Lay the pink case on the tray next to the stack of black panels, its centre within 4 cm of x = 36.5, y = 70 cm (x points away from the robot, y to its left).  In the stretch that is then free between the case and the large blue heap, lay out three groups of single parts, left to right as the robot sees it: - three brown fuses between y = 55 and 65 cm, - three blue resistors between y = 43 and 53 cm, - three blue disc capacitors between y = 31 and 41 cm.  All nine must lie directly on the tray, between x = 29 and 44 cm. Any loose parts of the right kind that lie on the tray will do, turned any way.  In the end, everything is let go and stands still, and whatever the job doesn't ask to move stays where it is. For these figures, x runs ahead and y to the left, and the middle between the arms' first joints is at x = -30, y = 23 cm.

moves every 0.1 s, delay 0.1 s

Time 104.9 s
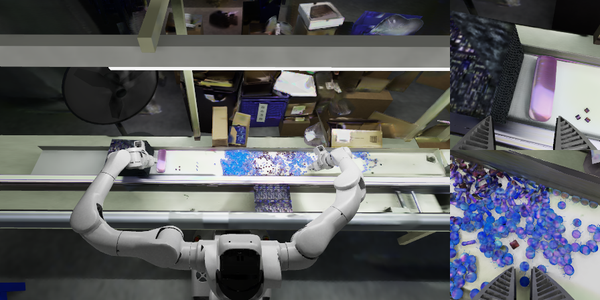C556 R628844445488593535594500533017e617728343 L388803431491589545598500519071e379701317

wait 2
R500500499
R500498499
R500498499
R502499499
R503500499
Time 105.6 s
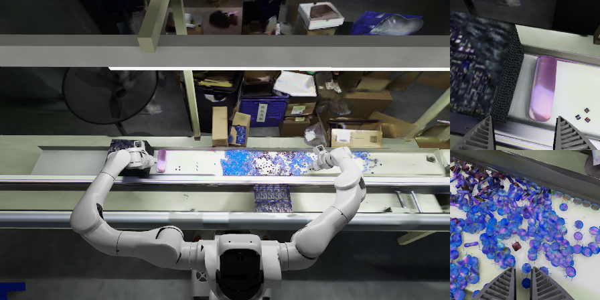C556 R627844445487593535594500534017e618728343 L388803431491589545598500519071e379701317

R502500499
R502500498
R502500498
R502500499
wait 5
R501500498
R501500497
R500502498
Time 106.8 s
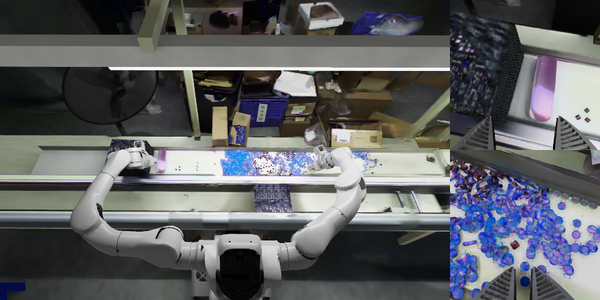C556 R627844444487593535594500534017e618728343 L388803431491589545598500519071e379701317

R501503500
R501503500
hold
hold
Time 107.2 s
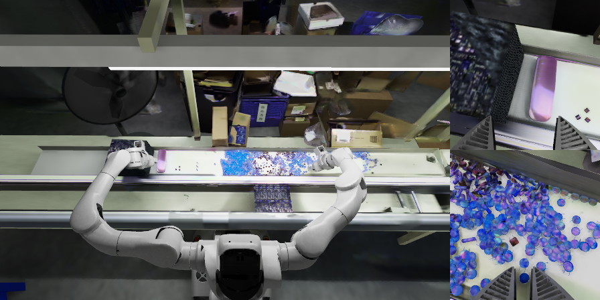C556 R628844444488593534594500533017e618728343 L388803431491589545598500519071e379701317

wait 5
R499499502
R499498502
R499499502
hold
hold
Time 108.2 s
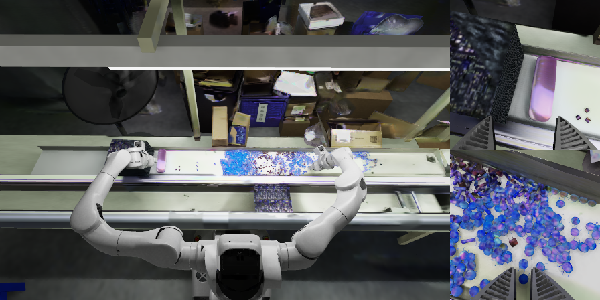C556 R628844444488593535594500533017e618728343 L388803431491589545598500519071e379701317

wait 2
R498501501
R499502501
R499502501
hold
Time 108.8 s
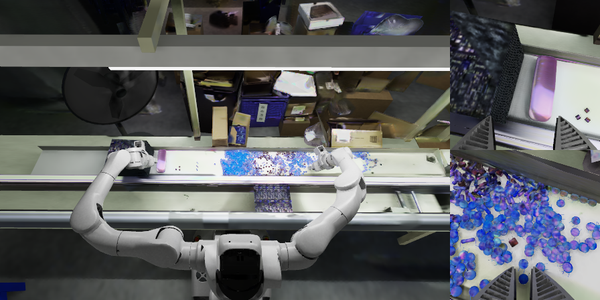C556 R628844444488593534594500533017e618728343 L388803431491589545598500519071e379701317

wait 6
R499499501
R499498502
R499499502
hold
hold
hold
hold
R500501501
hold
hold
hold
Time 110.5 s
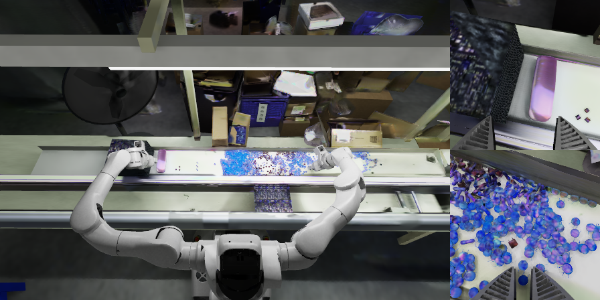C556 R628844445488593535594500533014e617728343 L388803431491589545598500519071e379701317

hold
R499500500500501500491
R499500500500501500491
hold
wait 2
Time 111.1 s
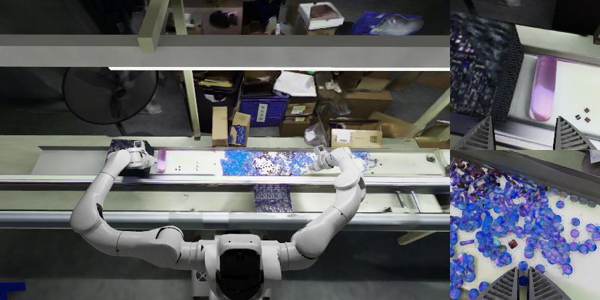C556 R628844445488593535594500533010e618728343 L388803431491589545598500519071e379701317

hold
R499497500
R499494500
R501488500
R502483500
R503489499
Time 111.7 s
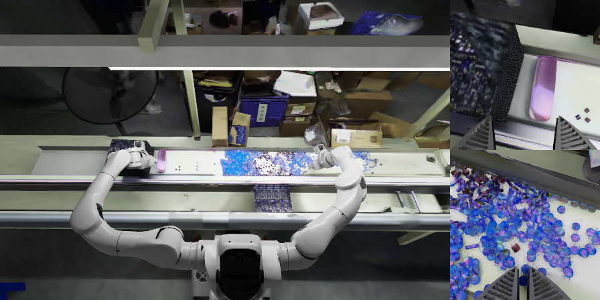C556 R627841445488593535594500533010e618726343 L388803431491589545598500519071e379701317

R502496499
R502500497
R502500497
R503500497
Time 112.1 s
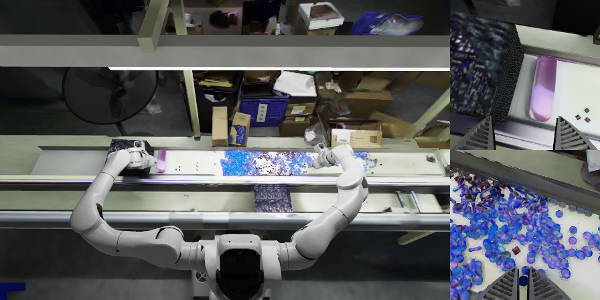C556 R627839446487593535594500533010e618725343 L388803431491589545598500519071e379701317

R504501497
R502501498
hold
hold
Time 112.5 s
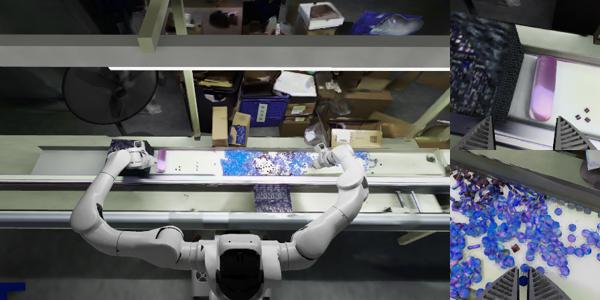C556 R628839445488593535595500533010e618724342 L388803431491589545598500519071e379701317

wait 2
R493492500500499500500
R485484501500498500500
R464484503501495501500
R448489502502494501500
R437494501502493502500
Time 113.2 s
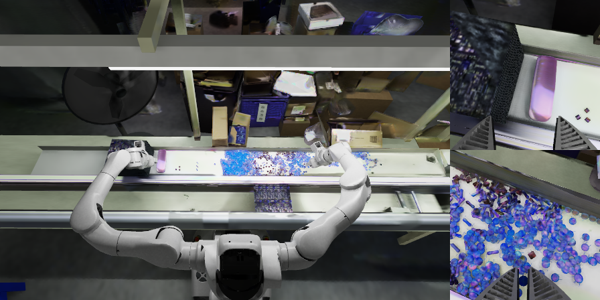C556 R613835445486593535592499539010e619720342 L388803431491589545598500519071e379701317

R433496502502492502500
R433497503502492502500
R431498503501492502500
R431498503501492502500
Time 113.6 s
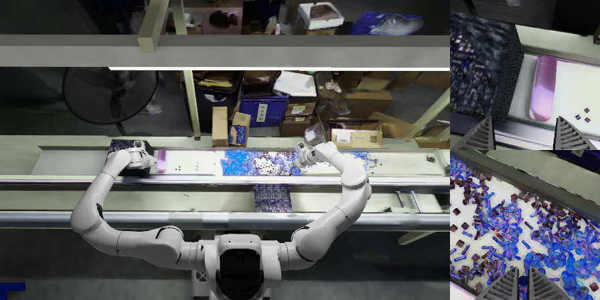C556 R588834446481592535588500548010e617717345 L388803431491589545598500519071e379701317

R430499501502492501500
R432501500502492501500
R430501501501492502500
R430501501501492502500
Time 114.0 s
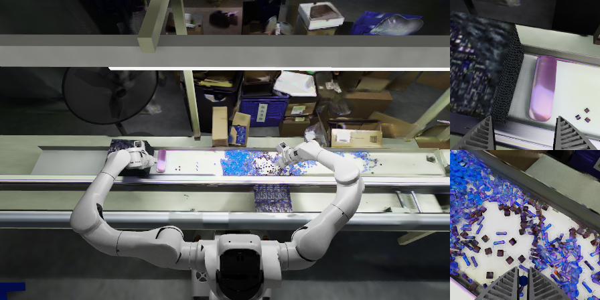C556 R562834447477591535582499557010e610717351 L388803431491589545598500519071e379701317

R430501500501491502500
R430501499501491502500
R431501500501492502500
R430501500501492502500
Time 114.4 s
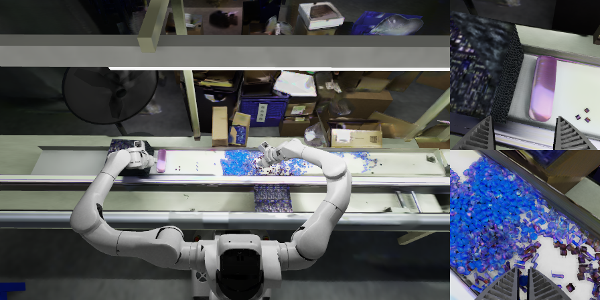C556 R536834448471590533575500566010e600718359 L388803431491589545598500519071e379701317

R431501500501492502500
R431502500501492502500
R430502500501492502500
R430501499501492502500
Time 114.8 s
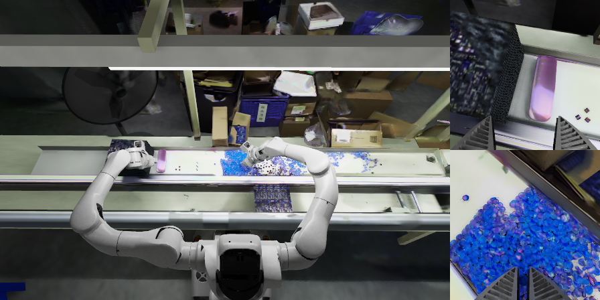C556 R511834449467589532568499574010e586721366 L388803431491589545598500519071e379701317

R430501497501492502500
R430504496500492502500
R431507496500492502500
R443514496500494502500
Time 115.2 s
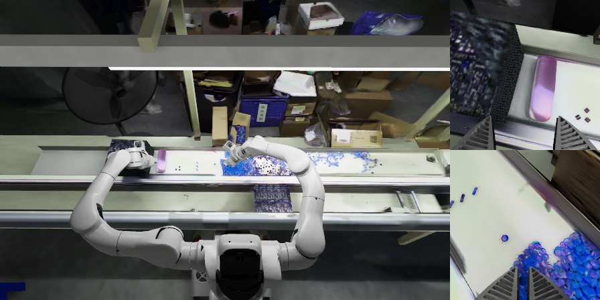C556 R488835450462588530561499580010e573725370 L388803431491589545598500519071e379701317

R453520496500495502500
R472521496500497501500
R484519496
R493511498500499501516
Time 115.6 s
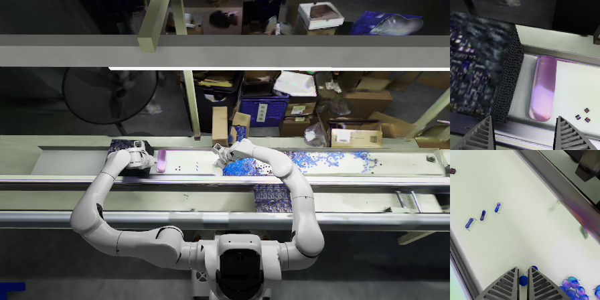C556 R477842450460587528557499582010e562732370 L388803431491589545598500519071e379701317

R496504498499499501516
R496500499500500501510
R497501499
R496501498
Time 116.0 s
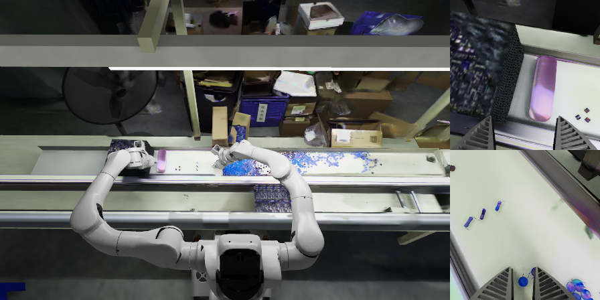C556 R477843449460587528557499582024e561734370 L388803431491589545598500519071e379701317

R496499500
R497499499
R498500499
hold
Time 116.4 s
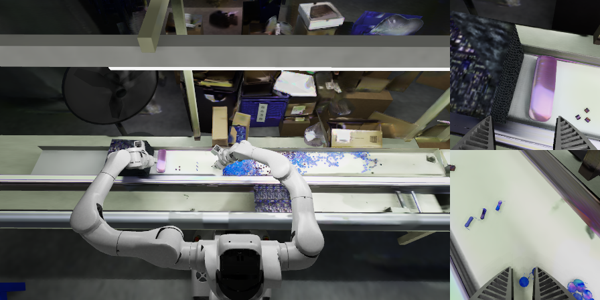C556 R476843449460587528557500582024e561733370 L388803431491589545598500519071e379701317

hold
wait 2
R502487500
R504475500500501500500
R524470501499508499507
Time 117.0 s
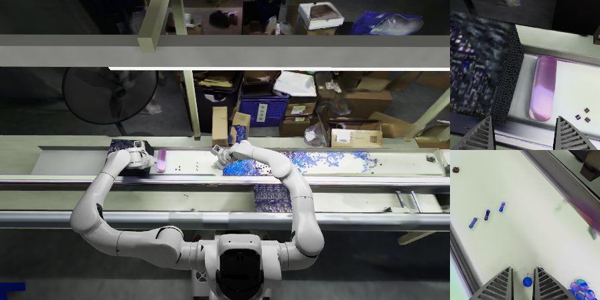C556 R477838448460587528559501581025e566730370 L388803431491589545598500519071e379701317

R543473500499515498507
R562484499499521497505
R571492498498524498500
R575497498498525498500
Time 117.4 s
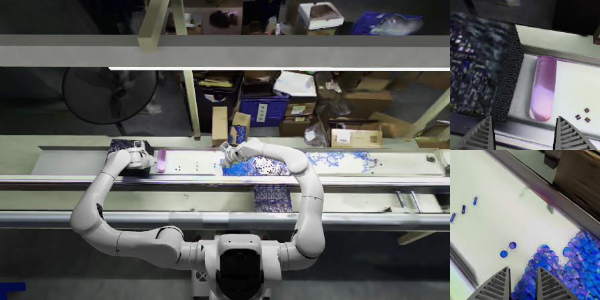C556 R501833447473589536580500560030e581723368 L388803431491589545598500519071e379701317

R574496499498526499500
R573497498498526499500
R575499498498526499500
R574499498498525499500
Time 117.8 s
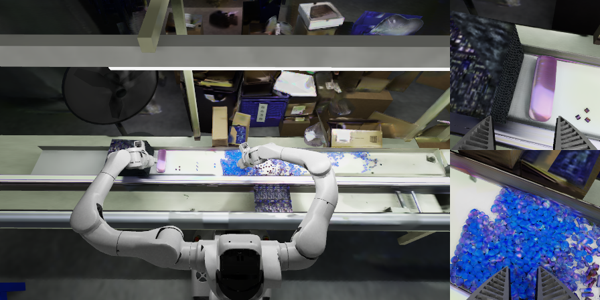C556 R526833445486591540595500531030e595722362 L388803431491589545598500519071e379701317

R574499498497525499500
R573498498497526500500
R574498498498526500500
R574499497498526500500
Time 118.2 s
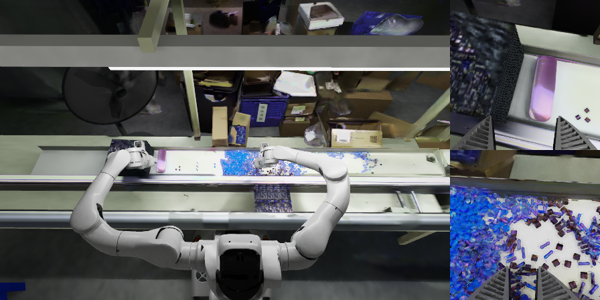C556 R559833443503593538600500491030e608722354 L388803431491589545598500519071e379701317

R574499497498526500500
R573499497498526501500e516492484
R574499497498526501500e513492486
R573493502499526501500
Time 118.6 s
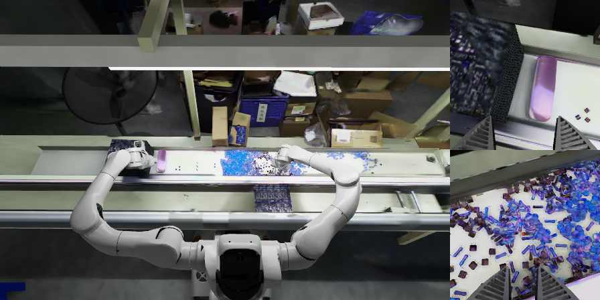C556 R584834440513594531592500460030e614722348 L388803431491589545598500519071e379701317

R573495500498526501500
R572502497498525501500
R569505497498524501500
R555511497498518501500
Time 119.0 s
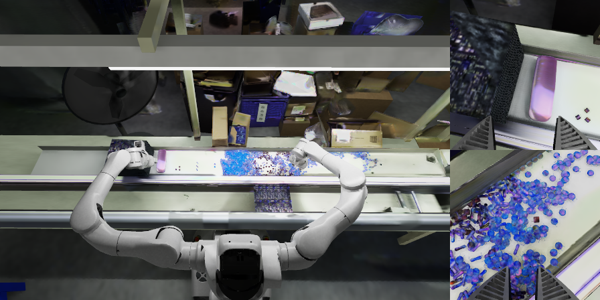C556 R615834439522595522569501428030e617723345 L388803431491589545598500519071e379701317

R542515500499513500500
R521518501499506500500
R507518502
R499512501
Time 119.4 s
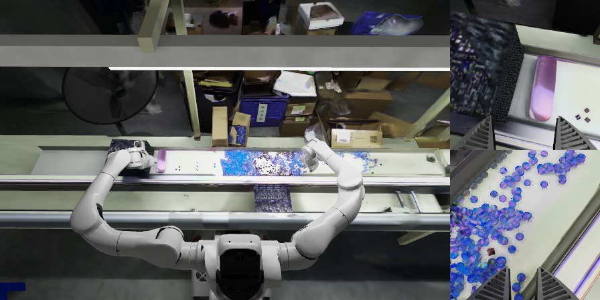C556 R624840439524595519563500422030e616726345 L388803431491589545598500519071e379701317

R498504500
R497500500
R497500501
R498500501
R498500501
hold
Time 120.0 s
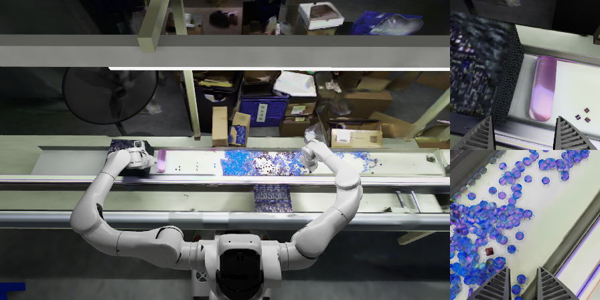C556 R624841439524595519563500422030e616728346 L388803431491589545598500519071e379701317

hold
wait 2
R499503501500500501489
R499506502500500501489
R500507501500500500494
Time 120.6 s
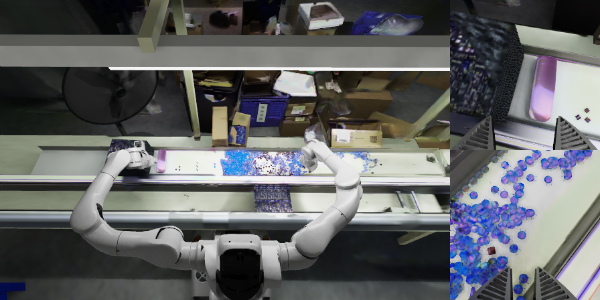C556 R623842439523596519563500423018e615728346 L388803431491589545598500519071e379701317

R500507500
R501504500
R502502500e501506498
Re501505498
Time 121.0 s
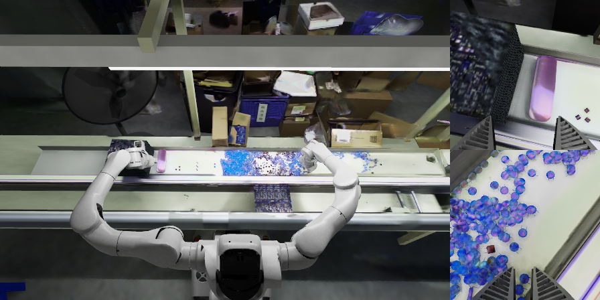C556 R622843441522596520564501423018e615729346 L388803431491589545598500519071e379701317

R505502496
R504501497
R504501498
R503500500
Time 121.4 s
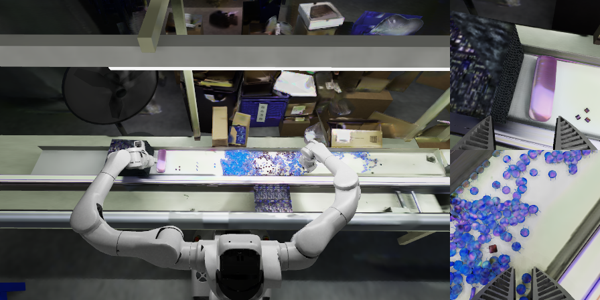C556 R623844440522596519563501423018e615730346 L388803431491589545598500519071e379701317

hold
hold
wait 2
R500502500
R500504500
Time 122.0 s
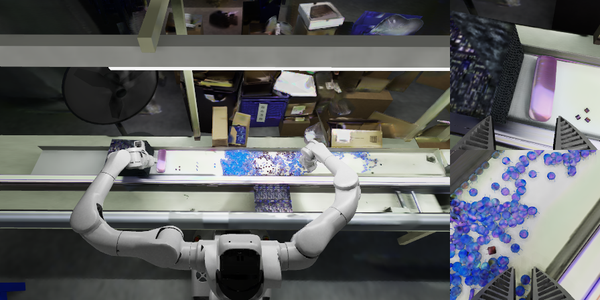C556 R623844439523596519563500423018e615730346 L388803431491589545598500519071e379701317

R500503500
R499501501
R498500501
R498500501
R499500502
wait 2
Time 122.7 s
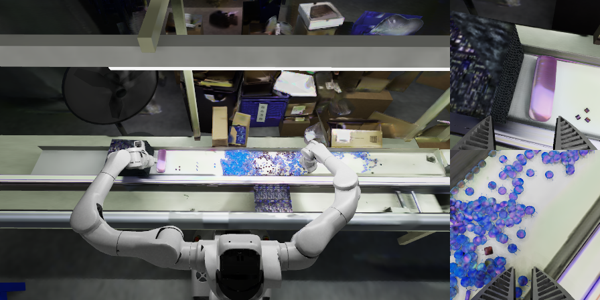C556 R624845439523596519563500423018e615731346 L388803431491589545598500519071e379701317

hold
hold
R499501500
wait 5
R500501500500500500489
R500501500500500500489
R500501500500500500495
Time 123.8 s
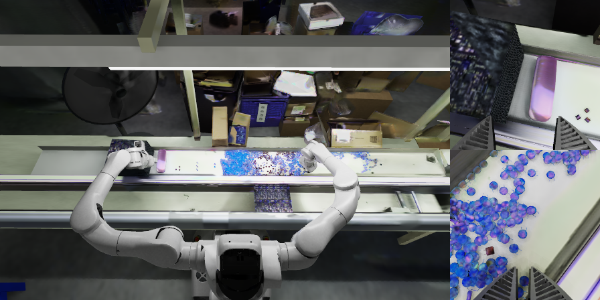C556 R623845440523596519563500423009e615731346 L388803431491589545598500519071e379701317

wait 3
R500498500
R500495500
R500488500
R501482500
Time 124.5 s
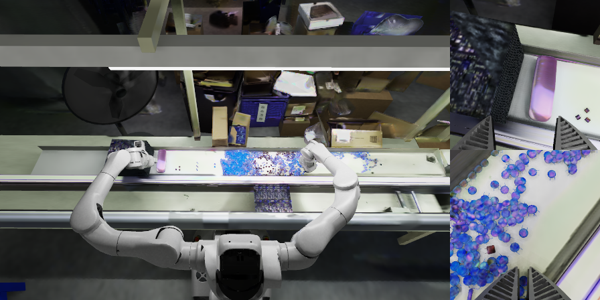C556 R623843439523595519563500423009e615730346 L388803431491589545598500519071e379701317

R501487501
R500494501
hold
hold
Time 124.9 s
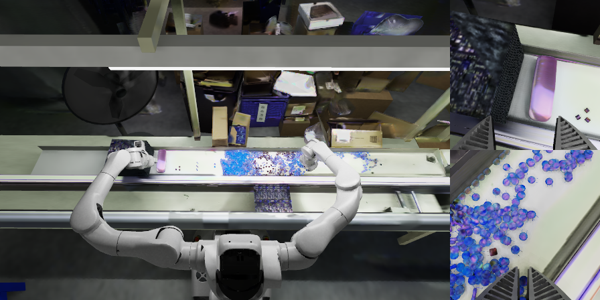C556 R623840440523595519563500423009e616729346 L388803431491589545598500519071e379701317

hold
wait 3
R494491500500499500500
R487482500501497500500
R466484502501492499500
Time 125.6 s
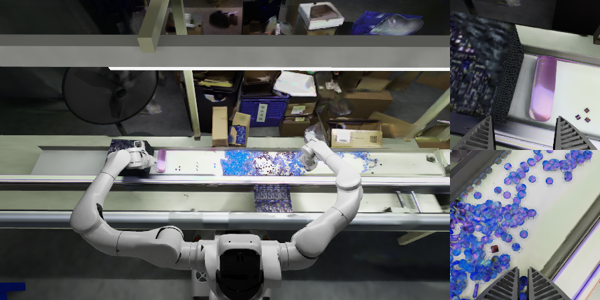C556 R618836439522596520566500425009e616727346 L388803431491589545598500519071e379701317

R450489503502489498500
R437495503502486498500
R435498503502485499500
R434499503502485499500
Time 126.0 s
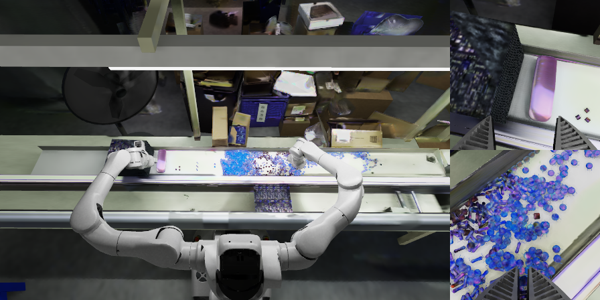C556 R598835440520595525577500437009e614724348 L388803431491589545598500519071e379701317

R432499503502485498500
R430499504502485499500
R431500503502485499500
R432501502502485499500e473492521
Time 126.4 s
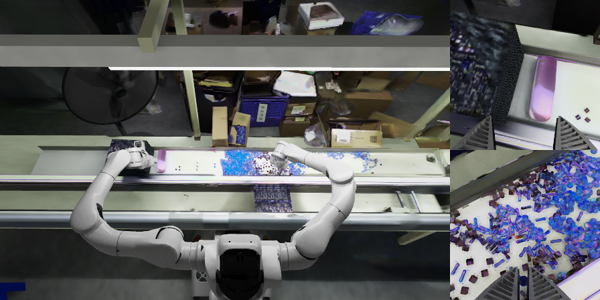C556 R571834441516594530589500454009e607722354 L388803431491589545598500519071e379701317

R430501502502484499500e469491522
R430500503503484499500
R429500503503485500500
R429501502502485500500
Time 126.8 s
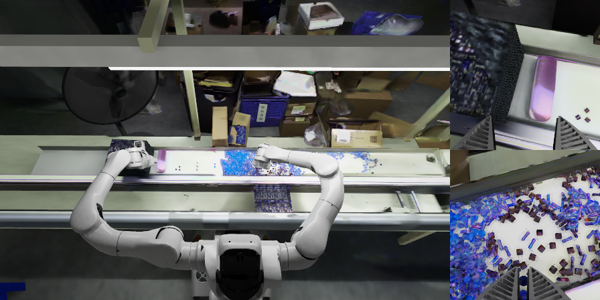C556 R544834442509593536596500473009e595721362 L388803431491589545598500519071e379701317

R430502502502485499500
R429502501502484499500
R429502500502484500500e458502513
R429502499502484500500e457502510
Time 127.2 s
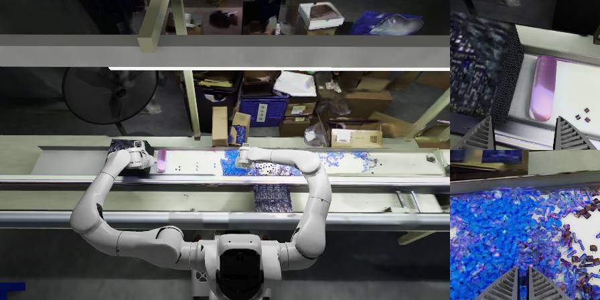C556 R516834444502592539600501494009e580723368 L388803431491589545598500519071e379701317

R430502499502484500500
R429504499502484500500
R429506499502484500500
R440513498501487500500
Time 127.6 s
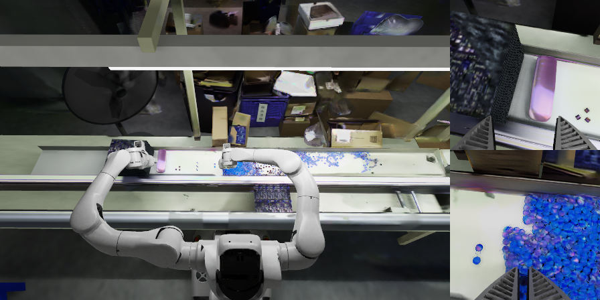C556 R490835445494591542599500515009e564726370 L388803431491589545598500519071e379701317

R450519497501489500500
R470522497501494500500
R486522496
R497514498500499500516
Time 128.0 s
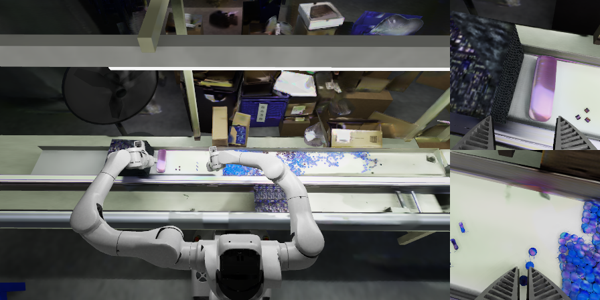C556 R477842445490590542597500524012e552732369 L388803431491589545598500519071e379701317

R498506500500499500516
R499502501500499500511
hold
hold
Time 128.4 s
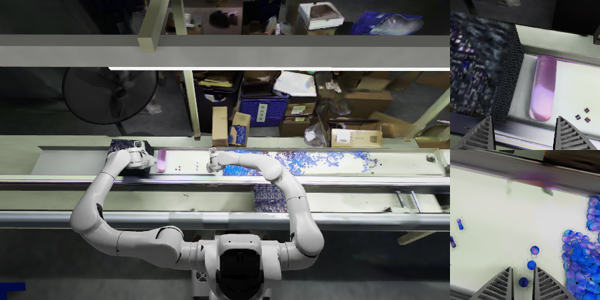C556 R476843445489590541597501524024e552734369 L388803431491589545598500519071e379701317

hold
hold
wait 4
R501488499
R501475499
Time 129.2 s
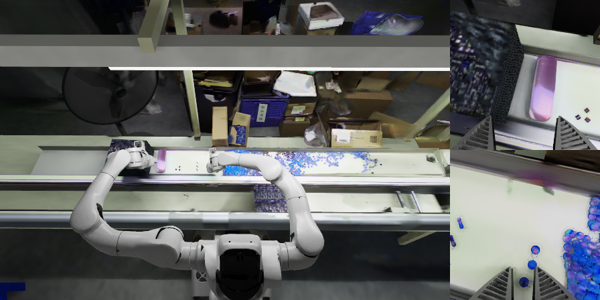C556 R476841444489590541597500525024e554730370 L388803431491589545598500519071e379701317

R503458491
R506448483
R508450482
R508456484
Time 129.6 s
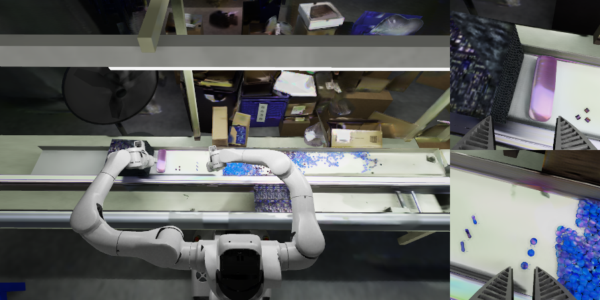C556 R478827438489591541597500526024e559721371 L388803431491589545598500519071e379701317

R505468487
R503476492
R502487497
R500493500
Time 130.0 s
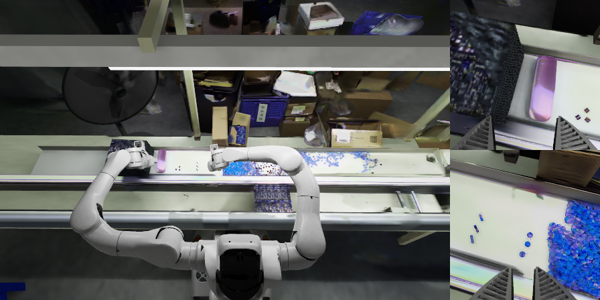C556 R480818433489591541597500526024e564714371 L388803431491589545598500519071e379701317

R499496501
R499497501
R499497501
R499498501
hold
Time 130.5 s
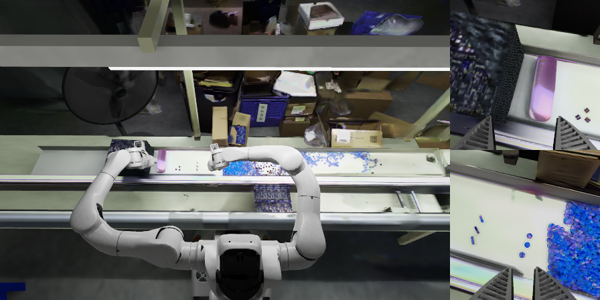C556 R480818433489590541597500525024e564714371 L388803431491589545598500519071e379701317

hold
hold
hold
hold
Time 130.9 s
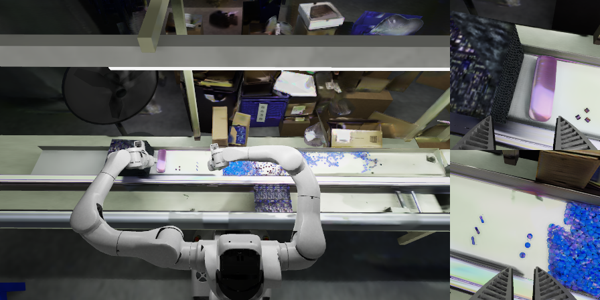C556 R480818433489590541597500525024e564713371 L388803431491589545598500519071e379701317

hold
hold
hold
hold
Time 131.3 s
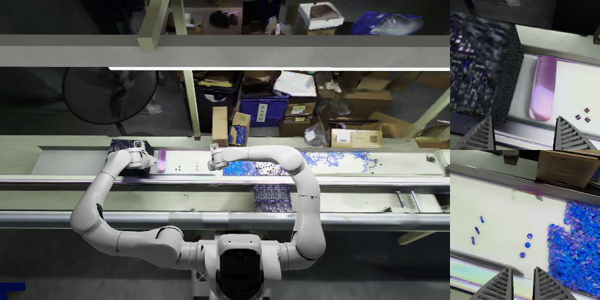C556 R480818433489590541597500525024e564713371 L388803431491589545598500519071e379701317

hold
hold
hold
hold
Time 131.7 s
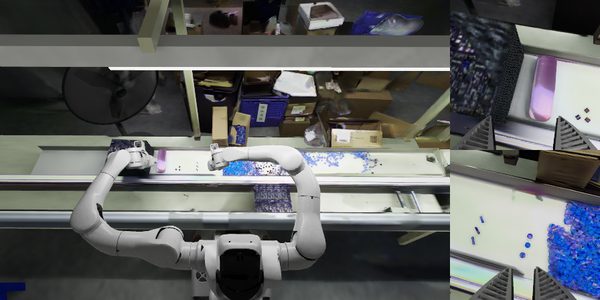C556 R480818433489590541597500525024e564713371 L388803431491589545598500519071e379701317

done
